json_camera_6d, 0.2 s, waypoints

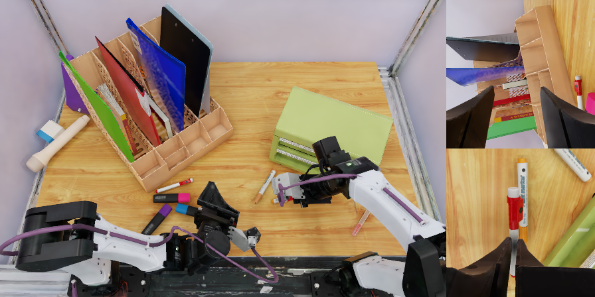R 221 130 967, -42 34 84, -12 -94 32, 9. L -26 112 900, 34 -67 65, -8 67 74, 51. Camera 972, -1 -51 -86
{"right": {"position": [0.221, 0.130, 0.967], "rotation": [-0.900, -0.035, -0.435, -0.117, -0.941, 0.318], "gripper": 0.009}, "left": {"position": [-0.026, 0.112, 0.900], "rotation": [0.935, 0.308, -0.175, -0.084, 0.672, 0.736], "gripper": 0.051}}

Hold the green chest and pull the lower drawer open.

{"right": {"position": [0.237, 0.103, 0.940], "rotation": [-0.899, -0.083, -0.429, -0.052, -0.954, 0.295], "gripper": 0.000}, "left": {"position": [0.030, 0.098, 0.904], "rotation": [0.905, 0.321, -0.279, -0.002, 0.660, 0.752], "gripper": 0.051}}
